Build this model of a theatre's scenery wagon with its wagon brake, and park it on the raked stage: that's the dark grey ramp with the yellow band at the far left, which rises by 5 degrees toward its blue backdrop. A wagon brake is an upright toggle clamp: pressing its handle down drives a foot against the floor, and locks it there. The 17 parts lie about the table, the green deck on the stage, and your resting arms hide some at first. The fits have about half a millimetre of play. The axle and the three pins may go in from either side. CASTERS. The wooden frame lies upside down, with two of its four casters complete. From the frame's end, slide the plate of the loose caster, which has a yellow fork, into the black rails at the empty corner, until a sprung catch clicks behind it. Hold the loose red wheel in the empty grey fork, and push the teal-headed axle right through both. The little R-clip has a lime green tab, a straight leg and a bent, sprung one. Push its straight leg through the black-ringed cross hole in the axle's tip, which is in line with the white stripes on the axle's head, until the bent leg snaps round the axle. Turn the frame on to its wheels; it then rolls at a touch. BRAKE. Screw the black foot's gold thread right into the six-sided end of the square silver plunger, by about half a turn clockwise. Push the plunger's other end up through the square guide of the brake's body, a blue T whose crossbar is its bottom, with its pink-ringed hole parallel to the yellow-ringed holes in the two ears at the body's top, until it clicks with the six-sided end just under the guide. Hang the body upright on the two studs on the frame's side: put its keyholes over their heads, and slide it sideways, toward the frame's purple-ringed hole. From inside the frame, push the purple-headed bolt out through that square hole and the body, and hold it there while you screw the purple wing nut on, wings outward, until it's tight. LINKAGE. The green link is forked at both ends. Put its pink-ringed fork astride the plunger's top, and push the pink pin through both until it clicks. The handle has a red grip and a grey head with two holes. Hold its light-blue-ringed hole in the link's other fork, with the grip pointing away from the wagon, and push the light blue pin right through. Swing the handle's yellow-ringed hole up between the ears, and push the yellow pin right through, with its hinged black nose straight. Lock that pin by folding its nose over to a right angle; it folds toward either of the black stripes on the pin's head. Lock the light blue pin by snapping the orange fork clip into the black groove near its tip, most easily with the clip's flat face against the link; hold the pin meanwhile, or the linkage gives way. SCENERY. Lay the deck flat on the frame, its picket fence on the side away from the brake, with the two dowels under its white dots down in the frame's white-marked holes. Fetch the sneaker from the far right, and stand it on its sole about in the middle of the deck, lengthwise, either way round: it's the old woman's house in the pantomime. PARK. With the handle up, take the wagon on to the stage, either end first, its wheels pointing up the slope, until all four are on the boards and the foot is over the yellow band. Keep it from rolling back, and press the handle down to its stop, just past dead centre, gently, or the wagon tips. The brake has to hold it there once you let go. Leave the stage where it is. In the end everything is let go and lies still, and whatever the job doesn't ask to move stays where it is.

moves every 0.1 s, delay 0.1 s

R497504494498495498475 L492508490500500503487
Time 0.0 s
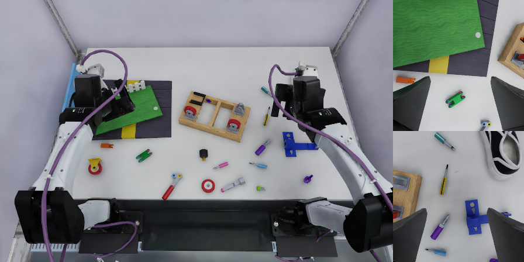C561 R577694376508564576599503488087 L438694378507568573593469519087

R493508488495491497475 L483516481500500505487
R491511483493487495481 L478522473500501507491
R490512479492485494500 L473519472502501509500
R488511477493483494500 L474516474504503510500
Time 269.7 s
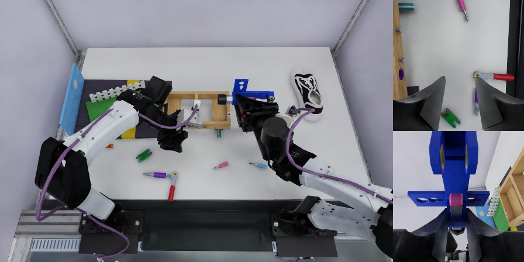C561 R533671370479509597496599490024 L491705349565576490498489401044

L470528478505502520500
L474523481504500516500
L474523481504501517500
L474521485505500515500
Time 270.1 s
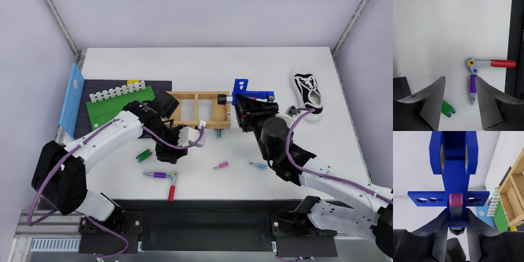C561 R533671370479509597497599490024 L486713343548587491494493400044

L474522484505500515500
L479516487504499511500
L482512492504498509500
L485510495504497507500
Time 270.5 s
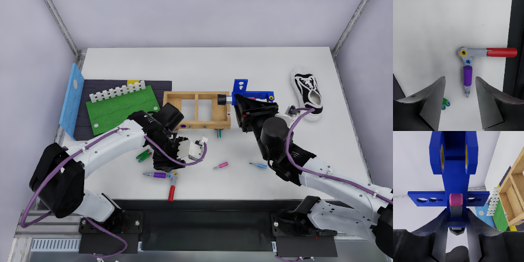C561 R532671370479509597497599490024 L481719338536593493490496401044

L486511493503498507500
L486510492502497507500
L487509493502496506500
L487508494501496505500
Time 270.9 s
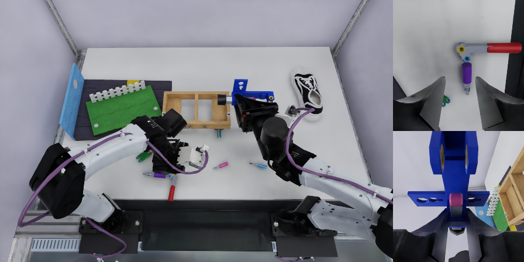C561 R532671370479509597497599490024 L480722337528596496487499401044

L487509493501495505500
L487508493501495505500
L488507493500495503500
L490504494500495502500
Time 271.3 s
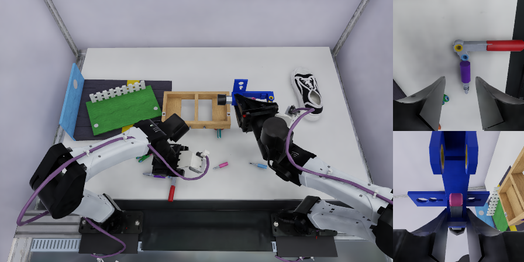C561 R532671370479509597497599490024 L478724336523597497485501401044

L491502496499494501500
L492501496499494500500
L492501496499494500500
L493501496499494499500
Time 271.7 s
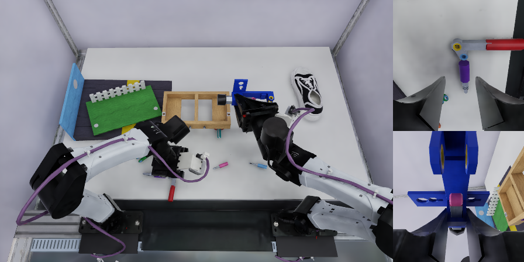C561 R532671370479509597497599490024 L478725336523597498486501401044

L494500497499495499500
L496500498499496499500
L498500499
L498501500
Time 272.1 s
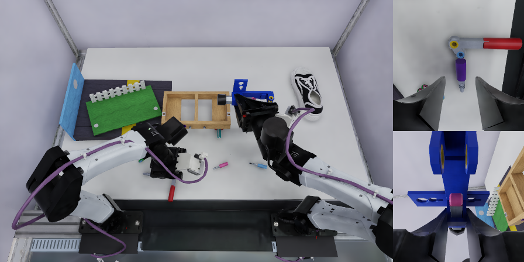C561 R532671370479509597497599490024 L477724335523597499489501401044

hold
hold
hold
hold
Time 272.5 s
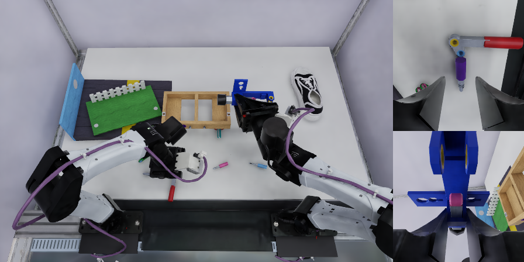C561 R532671370479509597497599490024 L476725335523597499491501400044

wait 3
L498509499
L496516500
L495518500
L497516502
L501514504
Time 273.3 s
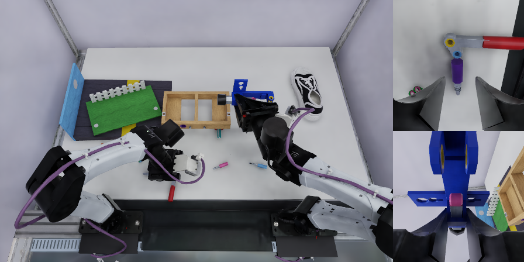C561 R532671370479509597497599490024 L474729334523597498492499400044

L501514503
L501512502500502500500
L501512502
L501512502
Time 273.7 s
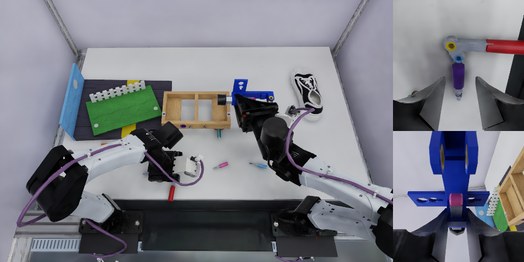C561 R532671370479509597497599490024 L474732334524597499492501400044

L501513501
L500513500
L501509501
L501506501
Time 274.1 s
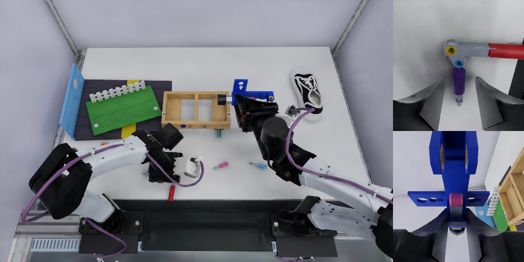C561 R532671370479509597497599490024 L474734334524597499493500400044

L501504501
L500504500
L500504500
L499504499
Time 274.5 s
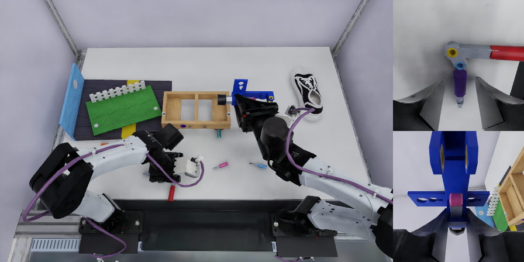C561 R532671370479509597497599490024 L474735335524597499492501400044

L499503499
L499502500
hold
hold
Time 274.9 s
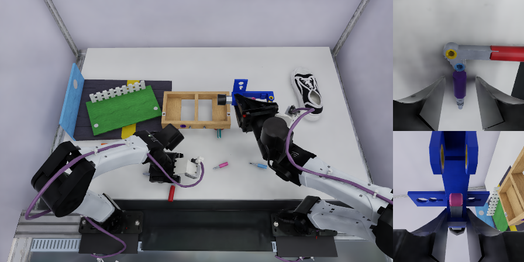C561 R532671370479509597497599490024 L474735335523597498491500400044

hold
L500500500500500500464
L501500500500499500464
L500500500500499500475
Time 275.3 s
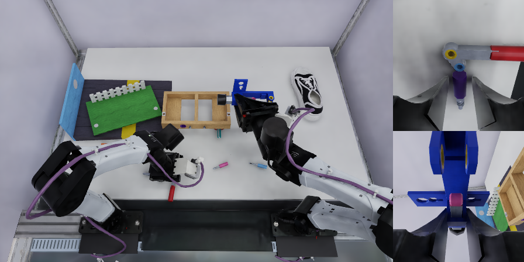C561 R532671370479509597497599490024 L474736335523597498491500400018

L500500500500499500492
L500500500500499500492
L500500500500499500492
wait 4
L500486501
L500471503500498500490
L499459511500492500490
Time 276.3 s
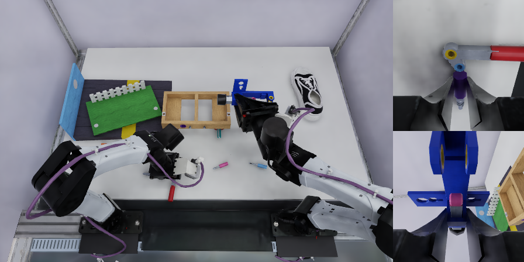C561 R532671370479509597497599491024 L474735335523597497491499400018

L499450521500486499490
L497455522500484500490
L494459521499481501490
L492462519497480502490
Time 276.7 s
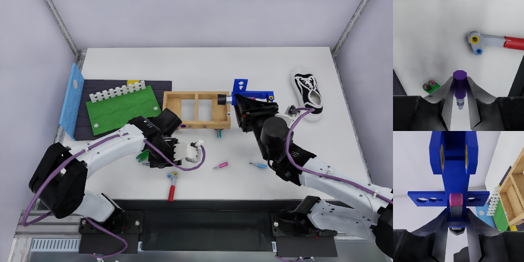C561 R532671370479509597497599491024 L475724342526597503502502400018

L492469515497482503490
L493469520497480503490
L493469522497478504490
L493474518498482504490
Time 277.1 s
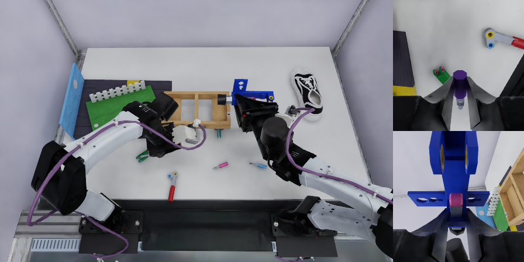C561 R532671370479509597497599491024 L474715348526596505520500402018

L494473523499479504490
L494474522499478504490
L496473529498474504490
L498473535499471503490
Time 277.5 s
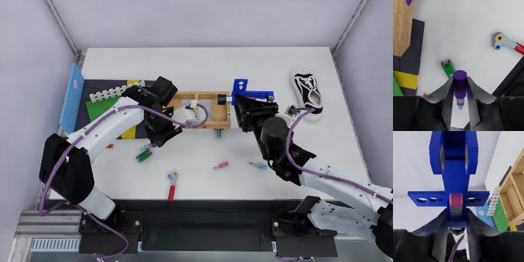C561 R532671370479509597497599491024 L474708356524597508538498408018

R497504499500500496490 L499476534499470504490
R494509498500500492490 L500480532499470504490
R489517496500499484490 L501484531499470504490
R485524494501499477490 L502487531499469504490
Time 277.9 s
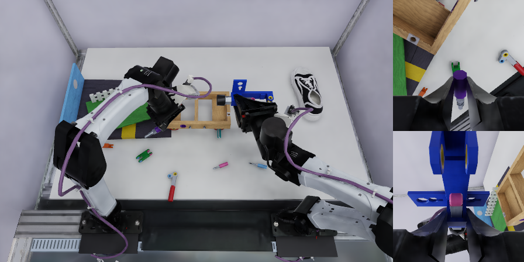C561 R531673370479509597500600490024 L476702368521597513561498421018

R484528493501500473490 L504490532499469504490
R485530493502500470490 L505493533499469504490
R487530493502501469490 L507497533500469504490
R488529494503502469490 L508500533500468503490
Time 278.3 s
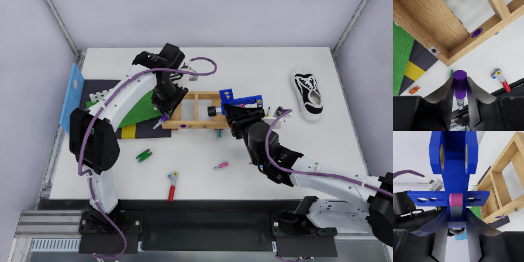C561 R525681367477514596524597491024 L479701379516597517580497440018

R489528494503502469490 L510504533500468503490
R489527494503502469490 L512506534500468503490
R490527494503502469490 L514509534500468504490
R490527494503502469490 L515512533500468504490
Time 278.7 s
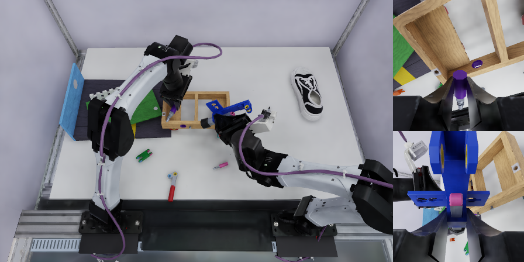C561 R518691364480519596554584495024 L485706391511598519594496467018

R491528494503502468490 L514515529500470504490
R492529494503503468490 L512518525500472504490
R492528494503503468490 L505518514500480504490
R492528493503503468490 L500517506501486505490
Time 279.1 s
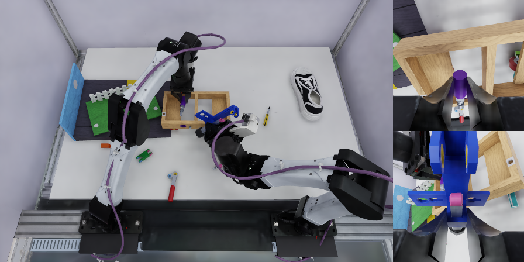C561 R513699363483521596573569498024 L490712400506598520599496490018

R493529493503503467490 L496515498501492504490
R495529493503503467490 L497514499503496504490
R496530493503503466490 L499507500505498502490
R497531492503503465490 L501496502508499501490
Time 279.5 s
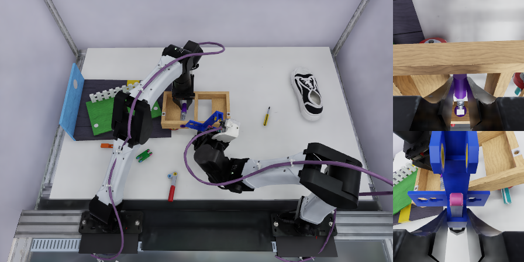C561 R507707360487522597588547501024 L489723398501599513600499498018

R498530492503503465490 L502486505509499500490
R500529492503503467490 L503477507510499500490
R505523493502503471490 L502474508510499500490
R510518499502504475490 L501475506509499501490
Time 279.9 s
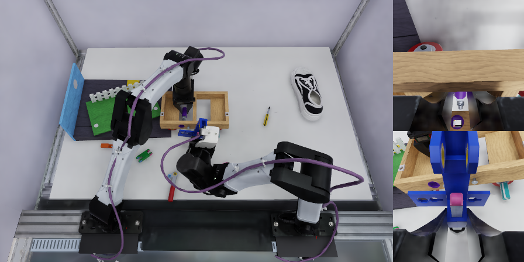C561 R501715359491522597597524504024 L489727398501599513600499499018

R512513504502504479490 L500476505508500501490
R512511507502504481490 L500477504508500501490
R514510506501504485490 L500479503507500501490
R514506506501504488490 L500486503505500501490
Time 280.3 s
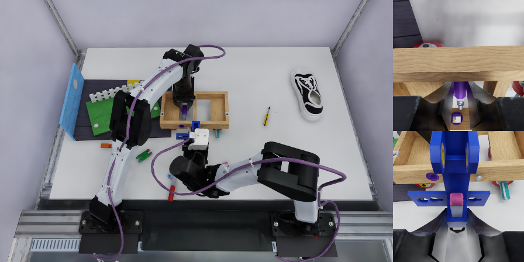C561 R499719359493522597600508505024 L489721399501598519600499498018

R515503509501504492490 L499496502
R515502511501504493490 L499505501
R515504513501504493490 L499506500
R514505511501504493490 L500506500
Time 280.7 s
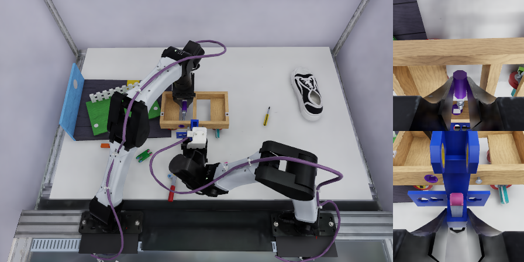C561 R499718361494521598600507504024 L489719399500597522600500499018

R512506507500503494490 L500506500
R510506504500502494490 L500506500
R510505502500502495490 L500506500
R510505502499502495490 L500506500
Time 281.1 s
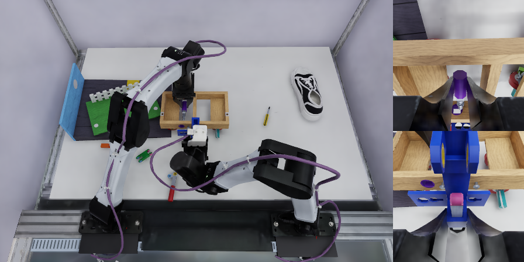C561 R500718363495520598600506503024 L489719399500597522600500499018

R511506502499502494490 L500506500
R511507501499502494490 L500505500
R510507501499502494490 L500504500
R509507500499502495490
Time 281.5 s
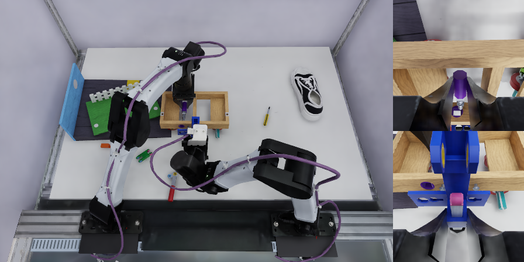C561 R500718363496520598600505503024 L489720399499598521600501499018

R508506499499501495490
R507504499500501497490
R505503499
R504502499
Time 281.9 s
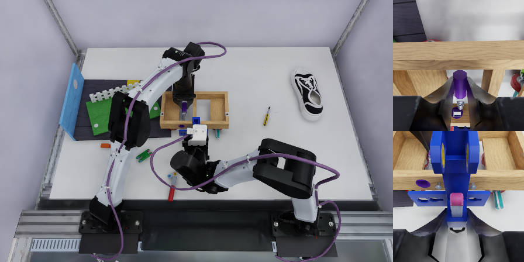C561 R501719363497521598600502503024 L489721399499598521600501499018

R504502499
R504502499
R503501499
hold
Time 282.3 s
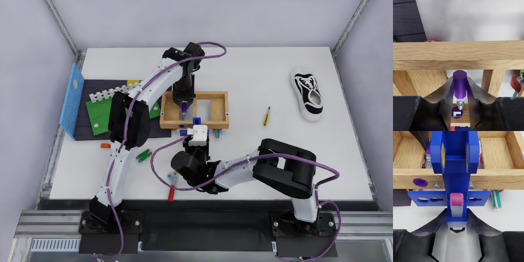C561 R502720363498521598600501502024 L489721399499598521600501499018

hold
hold
hold
hold
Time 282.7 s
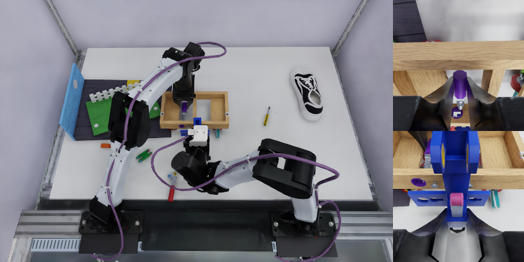C561 R503720363498521598600501502024 L489721399499598521600501499018

hold
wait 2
R500501501 L499498499
R499502503499500499490 L498498499
R499503504 L496497498501499499490
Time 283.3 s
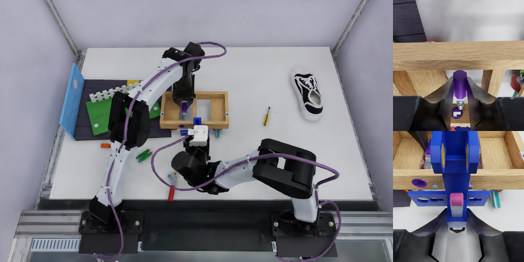C561 R503720363498520598600502502024 L489721399500598521600501499018

R499504506 L496497497
R499502505 L495496496
R497500505 L495490497
R496498503 L496486499503499498490
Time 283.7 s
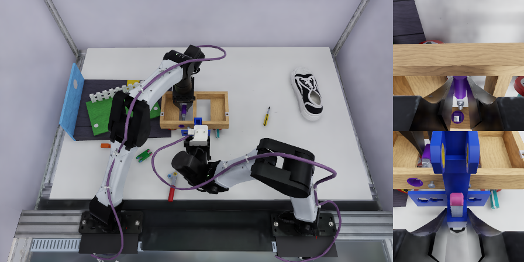C561 R503721364499521598600500501024 L489723398499598520600502499018

R495498502 L496485499503499499490
R495498502 L497486500503499499490
R495498503 L497487500503499499490
R495498503 L497488499
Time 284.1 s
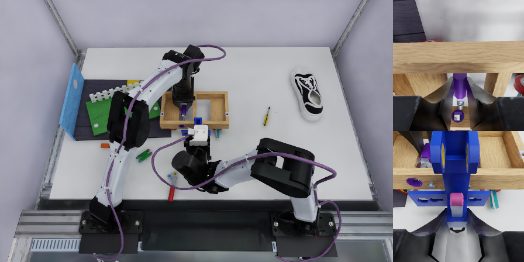C561 R504721364499521598600499501024 L489723398499598521600501499018

R495498502 L497488499
R494498502 L498488499
R494498501 L499491501
R495498500 L499498501
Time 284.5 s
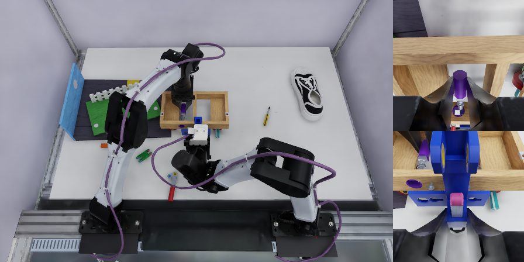C561 R503721365499521598600500501024 L488720398500597523600500499018

R498500500 L498502500
L498504500
L499504500
L499503500
